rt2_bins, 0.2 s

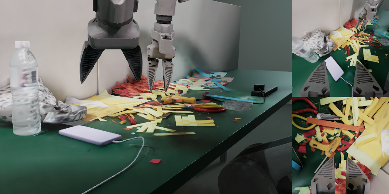R 612 -22 53, 14 -9 -99, 75 66 5, 48. L 464 433 147, 45 -46 -76, -71 -70 0, 119. Camera -28 1022 239, 55 -82 -18, -83 -55 0

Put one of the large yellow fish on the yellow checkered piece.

0 130 130 126 123 128 133 152 128 128 128 128 128 128 3
